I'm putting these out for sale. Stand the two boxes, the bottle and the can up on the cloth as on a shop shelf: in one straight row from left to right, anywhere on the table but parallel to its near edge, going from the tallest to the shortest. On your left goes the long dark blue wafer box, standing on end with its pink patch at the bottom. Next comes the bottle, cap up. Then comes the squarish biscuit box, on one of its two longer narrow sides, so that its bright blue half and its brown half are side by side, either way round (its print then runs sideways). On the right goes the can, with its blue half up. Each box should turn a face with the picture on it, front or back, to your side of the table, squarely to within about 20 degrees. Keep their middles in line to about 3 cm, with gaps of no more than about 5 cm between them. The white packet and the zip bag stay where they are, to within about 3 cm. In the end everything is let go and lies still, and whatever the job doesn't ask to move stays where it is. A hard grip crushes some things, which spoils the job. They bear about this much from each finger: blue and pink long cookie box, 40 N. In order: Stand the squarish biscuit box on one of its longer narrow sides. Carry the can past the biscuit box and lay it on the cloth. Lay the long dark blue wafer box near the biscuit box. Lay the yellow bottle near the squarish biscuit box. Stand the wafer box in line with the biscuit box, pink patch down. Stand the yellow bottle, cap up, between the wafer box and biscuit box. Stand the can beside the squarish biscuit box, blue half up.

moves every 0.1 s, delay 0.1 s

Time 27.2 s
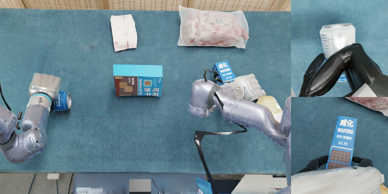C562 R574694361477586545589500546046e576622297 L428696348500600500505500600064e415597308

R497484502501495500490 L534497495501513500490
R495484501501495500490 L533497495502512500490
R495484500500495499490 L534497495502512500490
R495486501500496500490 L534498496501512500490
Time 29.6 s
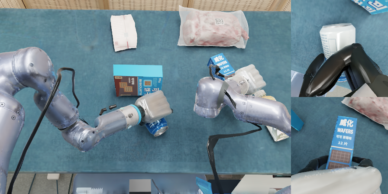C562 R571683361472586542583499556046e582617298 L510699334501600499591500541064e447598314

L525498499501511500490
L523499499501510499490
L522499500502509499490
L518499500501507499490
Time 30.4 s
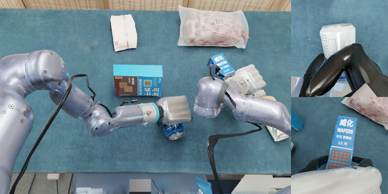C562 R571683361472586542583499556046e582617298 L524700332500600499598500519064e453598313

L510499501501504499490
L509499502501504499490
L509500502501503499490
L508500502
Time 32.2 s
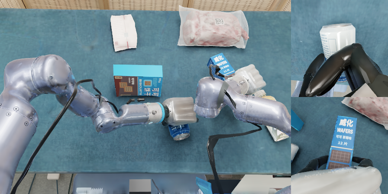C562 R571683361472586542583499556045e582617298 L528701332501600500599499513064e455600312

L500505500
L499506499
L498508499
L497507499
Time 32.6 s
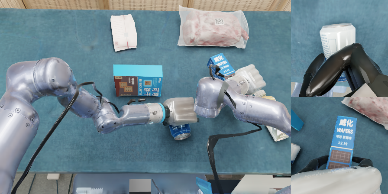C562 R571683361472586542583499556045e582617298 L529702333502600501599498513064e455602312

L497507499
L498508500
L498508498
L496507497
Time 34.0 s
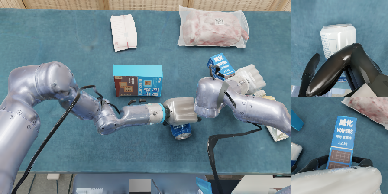C562 R571683361472586542583499556045e582617298 L530703334503600502599497514088e455604311

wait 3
L498492501499499500500
L497483502498497500500
L492472507497493499500
L486467508496489499500
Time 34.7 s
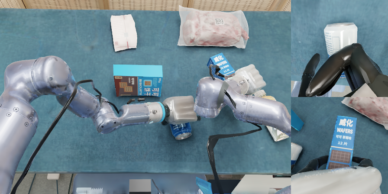C562 R571683361472586542583499556045e582617298 L528700333502600499599498517088e454600312

L488474507497491499500
R497494503500498500490 L484478506497490498500
R494487505500496500490 L476478506496487498500
R493488505500496500490 L477481507496488498500
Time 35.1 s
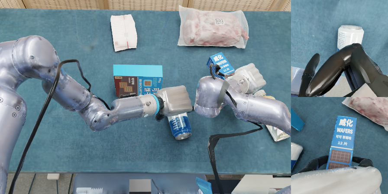C562 R570682362472586542582499558045e582616298 L522690334504600494595498531088e449590314

R486484503500493500490 L475484508497488498500
R478478502500489500490 L469485506496486498500
R480480503500490500490 L472488506497488498500
R478484499500490500490 L473491506497489498500
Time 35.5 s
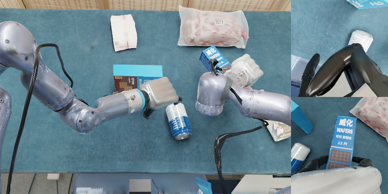C562 R564674363467586538575499567045e583612300 L511684335509599489588498547088e443584315

R472483496500488501490 L470492505497487498500
R469483495500487501490 L468493506497487498500
R469485494500487500490 L468494505497487498500
R468487492500486500490 L466494505497486498500
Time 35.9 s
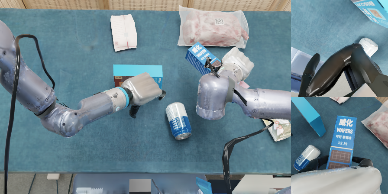C562 R553667361461586532562499578045e583608301 L500681336514598486579498561088e435581314

R470490492500487500490 L467495504497487498500
R470493491499487500490 L466497505497487497500
R467493489499486500490 L464498505497486497500
R470495490500487500490 L466498505498488498500
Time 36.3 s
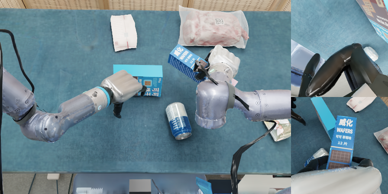C562 R540663358456586524546499589045e582605303 L487679337520597484567499574088e426581313

R470498489500487500490 L466498504498488497500
R467499488500486500490 L463499504498486496500
R469499490500487500490 L465500504498487497500
R470502489500487500490 L466501503498488497500
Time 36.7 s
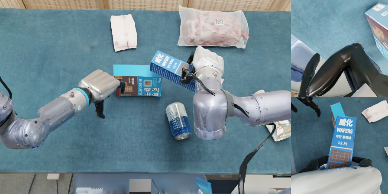C562 R528661353452586516529498596045e579604305 L474679337528595484553499585088e417581309

R468504488500486500490 L464501504498487497500
R470505488499486500490 L465502504498487498500
R471506488499486501490 L465501503499487497500
R469508487500486501490 L463502503499486496500
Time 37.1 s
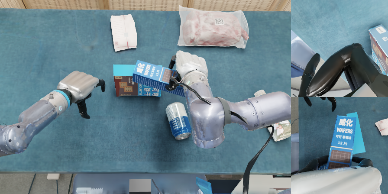C562 R516662349450586507511499599045e577604306 L462680338535592486537500593088e409582305

R472508489500487500490 L465503503499488497500
R472512488499487500490 L466502503500488497500
R471515488499486500490 L463503503500486497500
R473515488499487500490 L465504503499487498500
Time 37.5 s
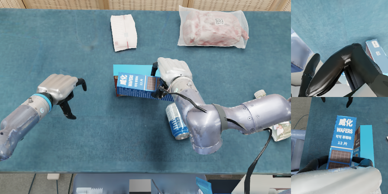C562 R505666344449586497492499600045e576605306 L449681338543590492520499598088e401583300

R474517490500488500490 L468503503499488498500
R473521490500487500490 L468502503500488497500
R473523489500486500490 L468503503500488497500
R476526492500488500490 L473501503501490498500
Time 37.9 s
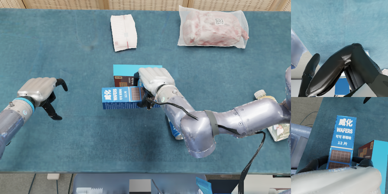C562 R494673340450586488474498597045e573608306 L436682338548587498503501600088e396584295

R478529493499489499490 L478499503501491499500
R478530493499489499490 L480499503501491499500
R485519495500493500490 L486498503501494500500
R487521497500495500490 L493499502
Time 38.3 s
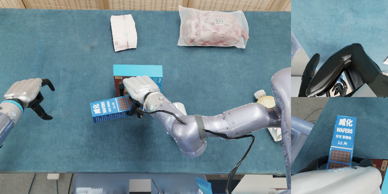C562 R486683337453586481460499591045e570612305 L429683338550586504491501600088e393584292

R486526499500496500490 L498498502
R487528497499496500490 L498498502
R489523498499496500490 L498499502
R494513499 L498499502
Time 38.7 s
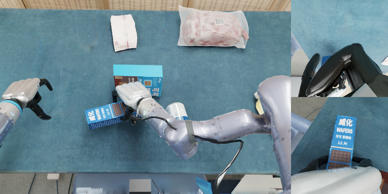C562 R480693337454586478455498589045e566617304 L428683338550587505490500599088e393584292

R495511499
R494512499
R495513499
R496510499
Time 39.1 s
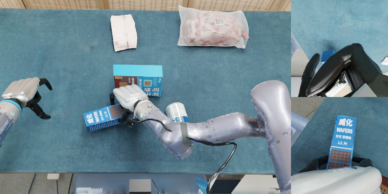C562 R479697338454586478454499589045e564620303 L428682339550587505490500599088e393584292

R496508499e492500501
R496508499e492499502
R497508499
R497508498
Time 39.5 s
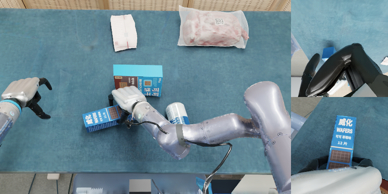C562 R477700338454586478454498589045e561620303 L427682339550587505490500599088e393584292

R496507498
R498505498
R499502498
R499501498
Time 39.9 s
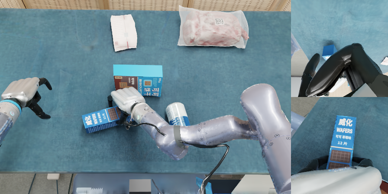C562 R477702338454586478454498589045e560621302 L427682339550587505490500599088e393584292

R499501498
R499502498
R500502498
hold
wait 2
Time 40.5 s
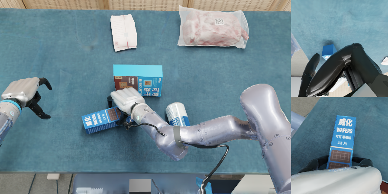C562 R476702338455586477453499588045e560622302 L427682339550587505490500599088e393584292

R500503500
R500506500
R500508500
R500508500
R501505500
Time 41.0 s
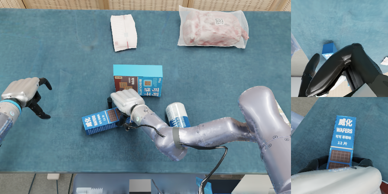C562 R476704338454586477453499588045e560623302 L427682339550587505490500599088e393584292

R500500500
R500500500
hold
hold
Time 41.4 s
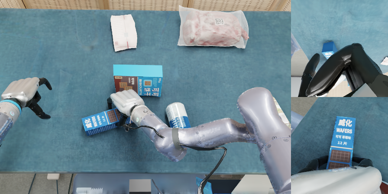C562 R476705337455586477453499588045e559623301 L427682339550587505490500599088e393585292

R500500500500500500540 L507502498
R500500500500500500540 L513503496
R500500500500500500540 L525507494
R500500500500500500522 L533509495
